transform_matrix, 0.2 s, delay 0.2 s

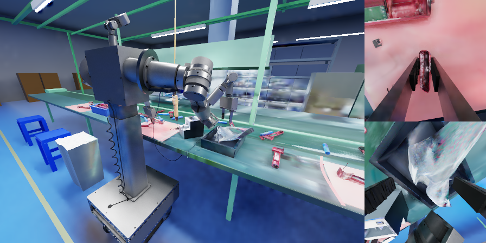R 419 -542 184, -7 -3 -100, -68 -73 7, 96. L 329 144 45, 21 -6 -98, -28 -96 -1, 18. Camera -570 -795 518, 78 52 -34, 55 -84 0
right matrix: 0.731 -0.679 -0.071 0.419 -0.681 -0.731 -0.029 -0.542 -0.032 0.069 -0.997 0.184; gripper: 0.096
left matrix: 0.936 -0.282 0.213 0.329 -0.276 -0.959 -0.056 0.144 0.220 -0.007 -0.975 0.045; gripper: 0.018

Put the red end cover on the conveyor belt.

left matrix: 0.936 -0.281 0.212 0.329 -0.274 -0.960 -0.059 0.140 0.221 -0.003 -0.975 0.067; gripper: 0.016
